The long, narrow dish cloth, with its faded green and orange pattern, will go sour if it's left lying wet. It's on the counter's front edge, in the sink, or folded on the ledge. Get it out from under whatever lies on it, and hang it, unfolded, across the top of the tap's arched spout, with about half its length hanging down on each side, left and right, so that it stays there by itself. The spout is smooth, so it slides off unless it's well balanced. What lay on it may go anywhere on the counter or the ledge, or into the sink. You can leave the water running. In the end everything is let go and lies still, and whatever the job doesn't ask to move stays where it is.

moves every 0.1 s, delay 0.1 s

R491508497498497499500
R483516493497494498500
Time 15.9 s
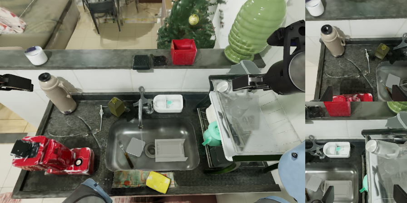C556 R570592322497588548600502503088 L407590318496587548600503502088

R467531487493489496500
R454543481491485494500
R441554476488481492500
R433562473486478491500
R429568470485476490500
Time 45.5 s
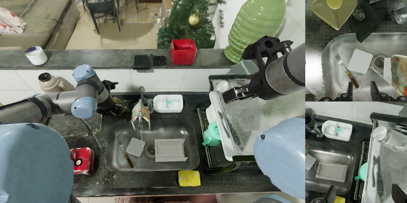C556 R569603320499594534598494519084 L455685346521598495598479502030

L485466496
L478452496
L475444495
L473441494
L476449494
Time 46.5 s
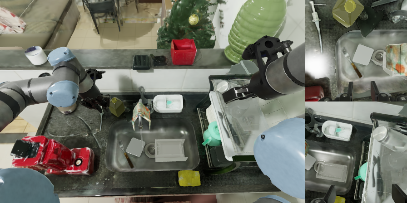C556 R569603320499594534598494519084 L445664343522598495598479502030

L499497501
L499498501
hold
hold
hold
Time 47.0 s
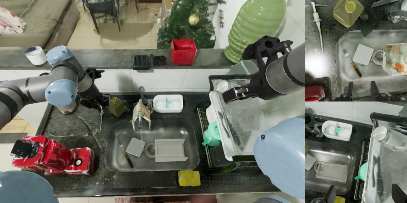C556 R569603320499594534598494519084 L445663343521598495598479502030

hold
hold
hold
hold
hold
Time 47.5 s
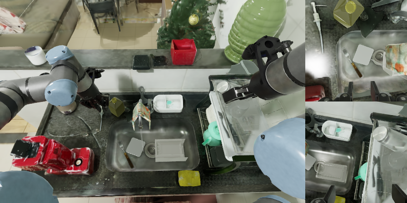C556 R569603320499594534598494519084 L444662343521598495598479502030

hold
hold
hold
hold
hold
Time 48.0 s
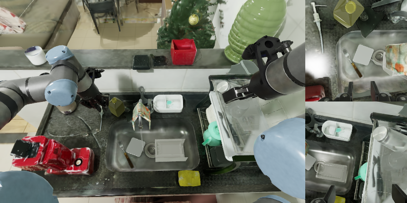C556 R569603320499594534598494519084 L444662343521598495598479502030

done
